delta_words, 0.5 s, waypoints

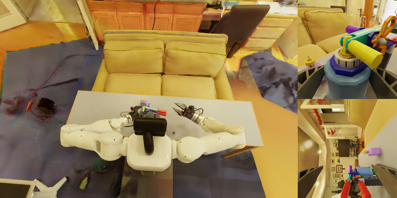R 210 1109 544, -84 0 54, 0 100 0, 83. L -37 1176 550, 74 31 59, 63 -1 -78, 62. Camera 1500, 0 87 49, 100 0 0

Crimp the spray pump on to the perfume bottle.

R right 0 tipaway 0 open 1 L right 9 up 63 away 4 tipaway 2 cw 1 tipright 2 close 41
